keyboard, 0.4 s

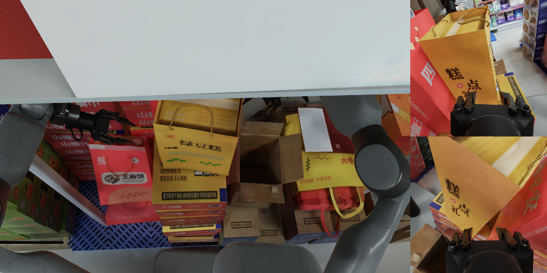R 160 984 570, -55 83 -7, -46 -23 86, 52. L -205 971 475, 82 58 2, -10 18 -98, 52. Camera 1077, 2 90 43, 100 -2 0

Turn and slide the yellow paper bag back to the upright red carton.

R> a5 f5 s4 k1 e6 j5 x1 L> x1
